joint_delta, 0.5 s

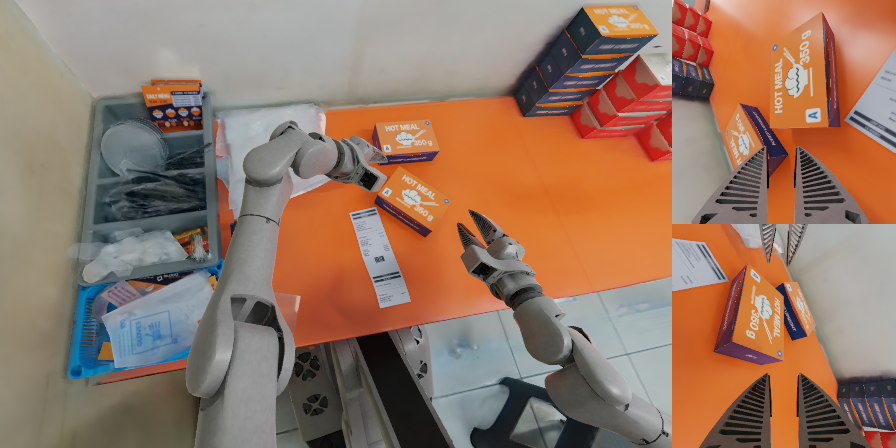R joints -106 -36 -25 -145 -46 -65 5, 286 -271 105, 84 -19 -51, 38 -48 79, 35. L joints 26 13 39 -55 46 -39 -51, 486 -102 101, 23 -66 -72, -45 58 -68, 36. Base. Camera 103 181 774, 35 -18 -92, -27 -96 9

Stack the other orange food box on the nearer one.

R493516496503491500495501 L495498502505499497500500 B500500500
